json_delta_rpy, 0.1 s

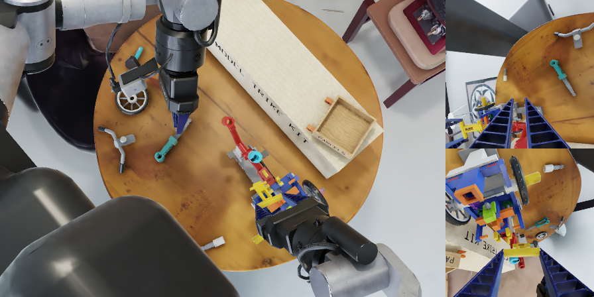R 283 -42 218, 0 51 -86, -94 30 18, 53. L 248 189 218, -53 -37 -76, 30 76 -58, 19. Camera 166 -33 1312, 11 12 -99, 74 -67 0

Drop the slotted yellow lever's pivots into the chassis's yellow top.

{"right": {"position": {"x": 6.5, "y": -3.4, "z": 2.5}, "rotation": {"roll": -0.5, "pitch": -1.7, "yaw": 1.9}, "grip": 0.13}}
